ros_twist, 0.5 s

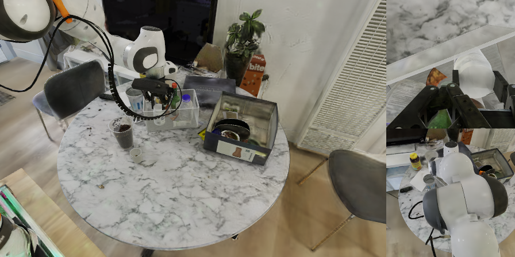R 667 96 115, -3 -1 -100, -36 93 0, 46. Camera 131 -473 735, 59 41 -70, 59 -81 3

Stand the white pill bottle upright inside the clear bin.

twist: {linear: {x: -0.001, y: 0.000, z: -0.025}, angular: {x: -0.01, y: 0.00, z: 0.01}}
gripper: {position: 0.006}
